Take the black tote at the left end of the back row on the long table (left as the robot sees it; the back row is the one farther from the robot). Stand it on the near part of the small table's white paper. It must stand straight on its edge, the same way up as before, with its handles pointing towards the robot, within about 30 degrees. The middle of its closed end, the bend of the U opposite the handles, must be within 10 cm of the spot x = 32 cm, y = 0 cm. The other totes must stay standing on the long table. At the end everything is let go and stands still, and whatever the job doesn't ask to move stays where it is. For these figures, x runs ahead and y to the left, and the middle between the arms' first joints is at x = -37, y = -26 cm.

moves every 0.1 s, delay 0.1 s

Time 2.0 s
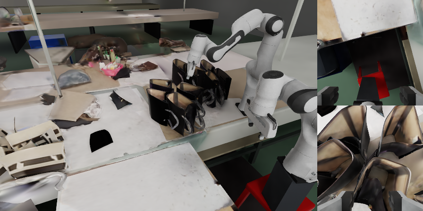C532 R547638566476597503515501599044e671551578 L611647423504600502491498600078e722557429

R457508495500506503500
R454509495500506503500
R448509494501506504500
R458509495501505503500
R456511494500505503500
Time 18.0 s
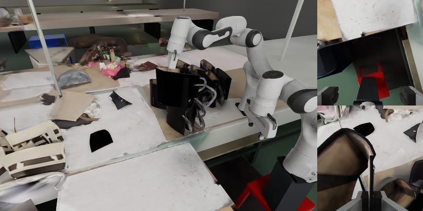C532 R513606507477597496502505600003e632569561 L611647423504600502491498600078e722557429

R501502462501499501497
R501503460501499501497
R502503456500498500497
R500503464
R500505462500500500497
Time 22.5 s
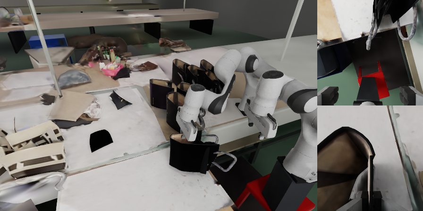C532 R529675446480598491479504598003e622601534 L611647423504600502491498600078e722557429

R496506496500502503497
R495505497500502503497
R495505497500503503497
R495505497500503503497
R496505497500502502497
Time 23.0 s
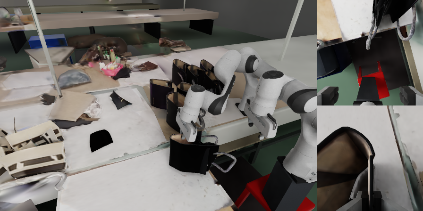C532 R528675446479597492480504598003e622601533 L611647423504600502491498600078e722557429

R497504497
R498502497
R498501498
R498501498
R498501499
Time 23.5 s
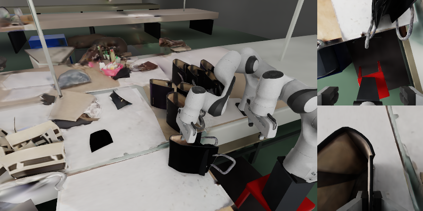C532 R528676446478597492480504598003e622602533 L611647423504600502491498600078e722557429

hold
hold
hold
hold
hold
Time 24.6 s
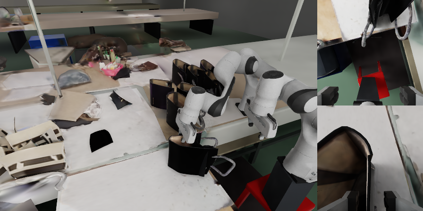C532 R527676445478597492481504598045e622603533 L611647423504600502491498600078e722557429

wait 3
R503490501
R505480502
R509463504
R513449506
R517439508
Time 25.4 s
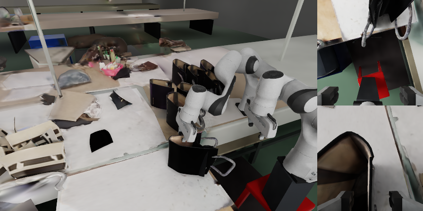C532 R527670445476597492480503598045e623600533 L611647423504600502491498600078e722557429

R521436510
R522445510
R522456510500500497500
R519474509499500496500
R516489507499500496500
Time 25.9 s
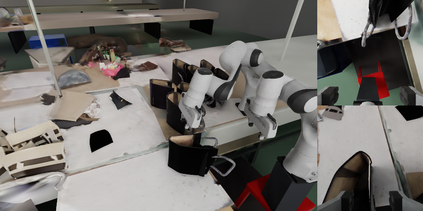C532 R530650446475596493481502598045e627592535 L611647423504600502491498600078e722557429

R514499506499500496500
R512502505499500496500
R511502505499500497500
R510499504498500497500
R509498504498500497500
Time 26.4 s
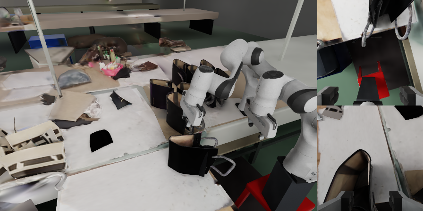C532 R532650447476597493481502598045e628589536 L611647423504600502491498600078e722557429

R507499504
R504501503
R502503501
R500504499
R499504498
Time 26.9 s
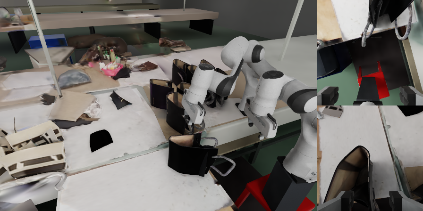C532 R534649448478597492481504598045e629587538 L611647423504600502491498600078e722557429

R498502498
R498500498
R498499499
R498499499
R498500499
R498500499
R498500499
R498500499
R498500499
R498500499
R498500499
hold
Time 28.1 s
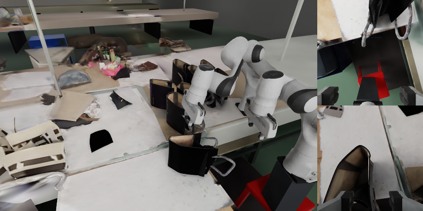C532 R534649448478597492481504598045e629586538 L611647423504600502491498600078e722557429

hold
R499502499
R499502499
R499502499
hold
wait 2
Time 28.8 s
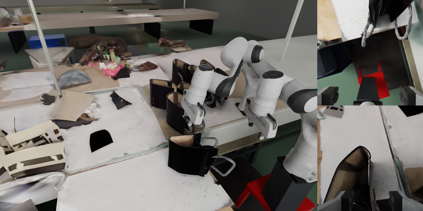C532 R533650448478597492481504598045e628587537 L611647423504600502491498600078e722557429

hold
hold
hold
hold
hold
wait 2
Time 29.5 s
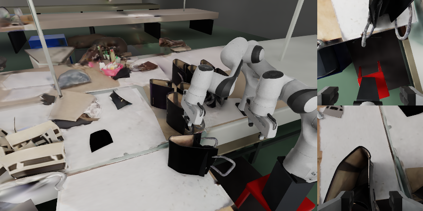C532 R533650448478597492481504598045e628587537 L611647423504600502491498600078e722557429

hold
hold
hold
hold
hold
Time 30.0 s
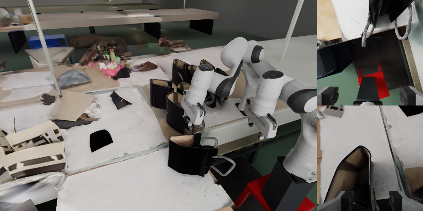C532 R534650448478597492481504598045e628587537 L611647423504600502491498600078e722557429

hold
hold
hold
hold
hold
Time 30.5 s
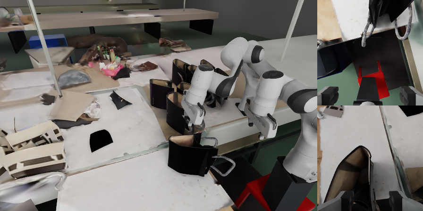C532 R534650448478597492481504598045e628587537 L611647423504600502491498600078e722557429

done
